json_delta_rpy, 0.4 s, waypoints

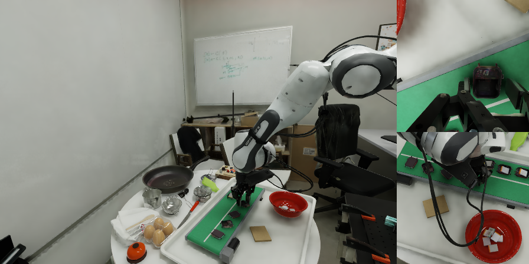R 606 -39 61, 0 0 -100, 44 90 0, 51. Camera 331 745 604, 53 -81 -24, -84 -54 -4

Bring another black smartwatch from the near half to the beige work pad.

{"arm": {"rotation": {"roll": 0.3, "pitch": 0.1, "yaw": 0.2}, "grip": 0.13}}
